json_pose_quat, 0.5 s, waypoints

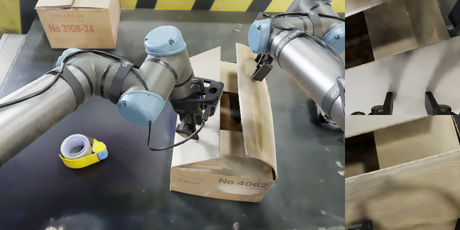R 643 -293 217, 4 29 -96, 94 -33 -6, 87. L 421 -97 222, -5 -32 -95, -92 39 -8, 45. Camera 3 0 855, 59 -4 -80, -2 -100 3
{"right": {"position": [0.643, -0.293, 0.217], "rotation": [0.108, -0.810, -0.567, -0.102], "gripper": 0.087}, "left": {"position": [0.421, -0.097, 0.222], "rotation": [0.111, 0.541, -0.825, 0.121], "gripper": 0.045}}

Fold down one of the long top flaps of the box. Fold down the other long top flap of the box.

{"right": {"position": [0.644, -0.282, 0.200], "rotation": [0.099, -0.839, -0.529, -0.085]}, "left": {"position": [0.421, -0.108, 0.208], "rotation": [0.097, 0.515, -0.844, 0.114]}}
